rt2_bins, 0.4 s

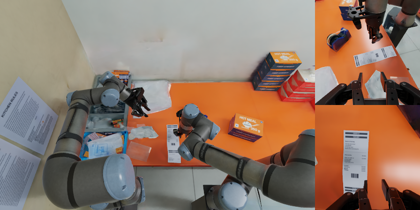R 348 -119 98, 2 2 -100, 9 -100 -1, 33. L 427 99 253, -16 -59 -79, -97 26 0, 42. Camera -85 11 1090, 56 3 -83, 1 -100 -3

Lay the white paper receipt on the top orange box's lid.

0 127 133 115 127 129 124 161 128 127 127 128 128 128 132
